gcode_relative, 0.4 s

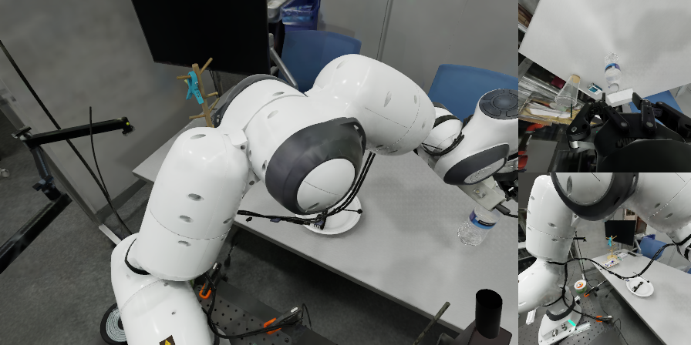R 635 -482 256, 40 -30 -87, 61 80 0, 64. Camera -69 -267 866, 58 40 -71, 50 -86 -8

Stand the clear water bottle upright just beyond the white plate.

G91 G1 X11.5 Y-9.7 Z-24.9 A0.0 B0.0 C0.0 S64.9
